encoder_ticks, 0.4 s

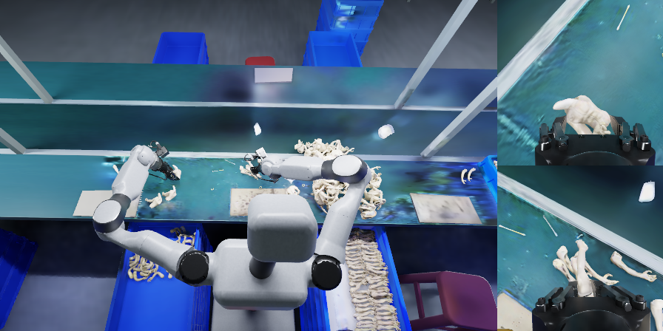R joints -129 -68 79 96 134 -23 27, 577 8 85, 44 24 -87, 55 -84 5, 20. L joints 148 24 -101 -69 -41 28 60, 547 441 55, 20 -27 -94, -80 -60 0, 63. Camera -167 40 1332, 52 0 -85, 2 -100 1
576,1269,2951,3142,3576,1789,2360,20,3728,2318,894,1262,1585,2372,2725,63

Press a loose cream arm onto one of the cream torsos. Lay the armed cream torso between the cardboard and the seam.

598,1298,2880,3297,3268,1952,2338,0,3650,2304,943,1161,1620,2295,2778,23
